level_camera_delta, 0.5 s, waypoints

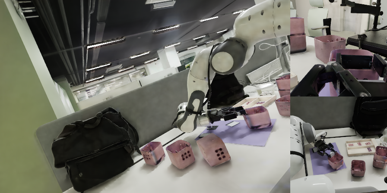R 426 301 739, 91 -1 -42, -42 0 -91, 53. Camera 399, -3 7 100, 93 36 0

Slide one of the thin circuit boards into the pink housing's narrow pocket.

R500500500501500501514
